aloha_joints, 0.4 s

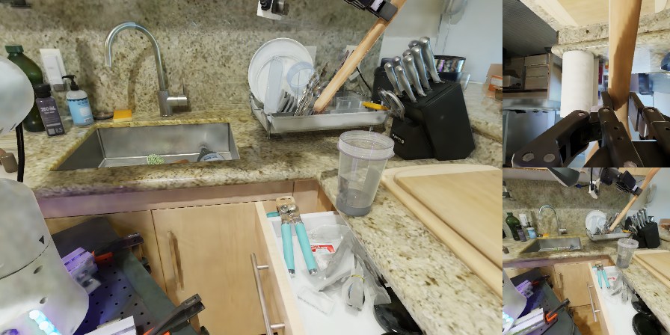R joints -36 -20 22 -135 -67 146 91, 550 -216 373, 47 -74 -49, 84 54 -2, 22. Camera 38 -435 359, 62 63 -46, 72 -70 1
[-0.635, -0.358, 0.383, -2.350, -1.163, 2.546, 1.588, 0.25]

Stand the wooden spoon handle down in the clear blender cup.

[-0.752, -0.226, 0.427, -2.290, -1.623, 2.585, 1.964, 0.00]
